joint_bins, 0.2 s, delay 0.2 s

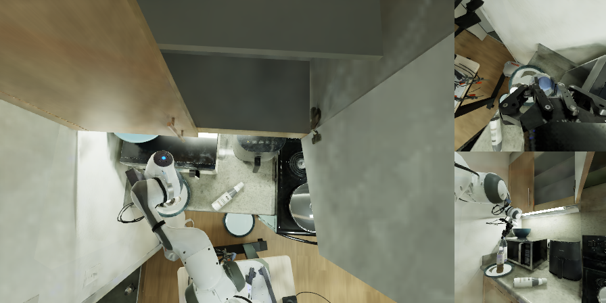R joints 10 31 12 -71 24 99 86, 625 339 303, -20 45 -87, 93 36 -2, 33. Camera 533 -22 1406, 19 -3 -98, -14 -99 1

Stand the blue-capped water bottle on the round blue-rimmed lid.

128 128 128 124 128 132 126 0
